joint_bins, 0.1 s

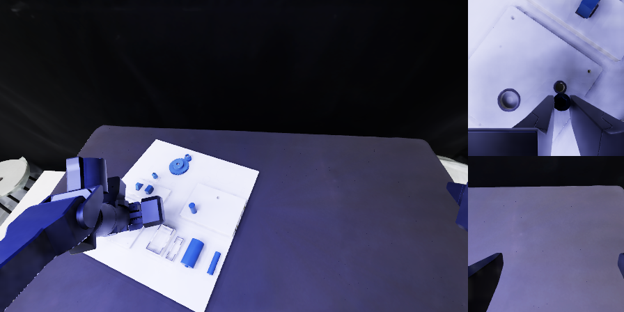R joints 0 70 73 -43 1 1, 354 -253 274, 77 -2 -64, -2 -100 0, 86. L joints 18 96 59 -30 0 0, 356 367 54, 38 12 -92, 31 -95 0, 9. Camera 178 94 543, 62 6 -78, 8 -100 -2

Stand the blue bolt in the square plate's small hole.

128 128 128 128 128 128 255 128 130 129 129 128 128 0
